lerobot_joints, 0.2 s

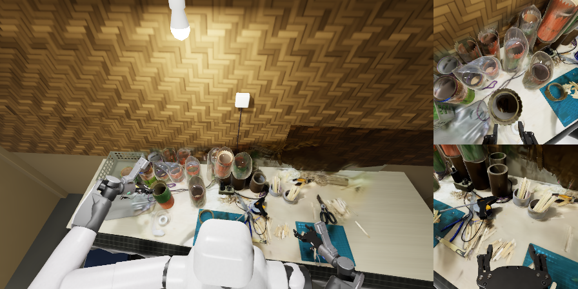R joints -43 15 60 -118 10 26 72, 253 -419 173, 74 33 -59, 38 -92 -4, 70. L joints -32 114 36 -109 -77 45 -39, 377 413 326, 43 -26 -87, -50 -86 1, 40. Camera -62 32 1240, 64 3 -77, 5 -100 0
{"right_j1.pos": -42.7, "right_j2.pos": 14.7, "right_j3.pos": 59.8, "right_j4.pos": -118.1, "right_j5.pos": 9.9, "right_j6.pos": 25.8, "right_j7.pos": 71.9, "right_grip.pos": 100, "left_j1.pos": -32.4, "left_j2.pos": 114.1, "left_j3.pos": 35.6, "left_j4.pos": -109.3, "left_j5.pos": -77.0, "left_j6.pos": 44.6, "left_j7.pos": -38.5, "left_grip.pos": 56}

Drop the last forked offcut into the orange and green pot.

{"done": true}
